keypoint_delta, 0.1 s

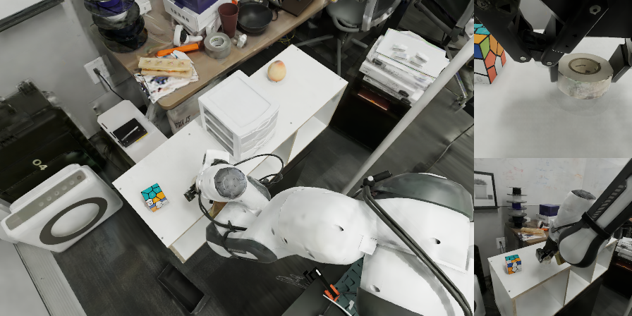R -115 913 373, -30 89 36, 76 -1 65, 55. Camera 959, 0 89 45, 100 0 0

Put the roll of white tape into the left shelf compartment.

R537490453529504513465505465
